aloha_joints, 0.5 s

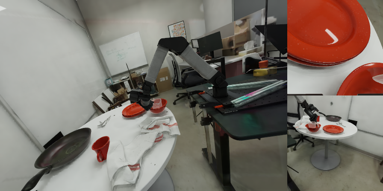R joints 3 125 74 -14 48 33, 428 -92 58, 31 -73 -60, -73 -59 34, 5. Camera 280 567 391, 22 -93 -30, -94 -12 -30
[0.045, 2.183, 1.284, -0.242, 0.843, 0.573, 0.07]

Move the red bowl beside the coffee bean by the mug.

[0.031, 2.222, 1.266, -0.224, 0.864, 0.565, 0.00]
